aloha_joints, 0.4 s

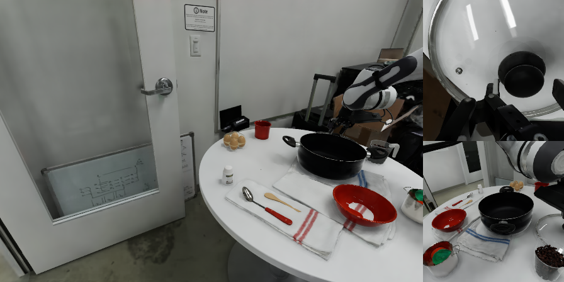R joints -22 71 -7 -64 10 151 -4, 726 -364 62, 24 -12 -96, 45 89 0, 60. Camera 329 714 500, 72 -53 -46, -59 -81 1
[-0.387, 1.247, -0.115, -1.112, 0.174, 2.643, -0.065, 0.71]

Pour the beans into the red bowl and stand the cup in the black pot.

[-0.389, 1.255, -0.113, -1.109, 0.181, 2.631, -0.072, 0.78]
